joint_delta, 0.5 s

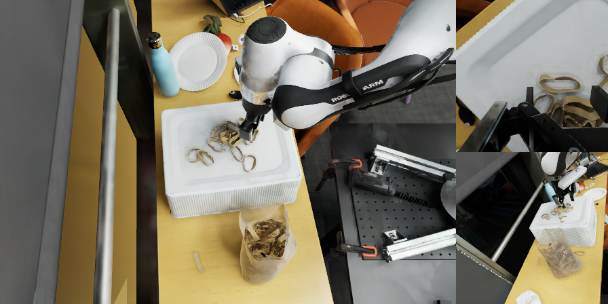R joints -9 20 -3 -111 1 131 13, 604 -125 206, -1 0 -100, 42 91 0, 65. Camera 656 355 1009, 2 -45 -89, -100 -4 0

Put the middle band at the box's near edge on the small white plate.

R501516500499503519501501
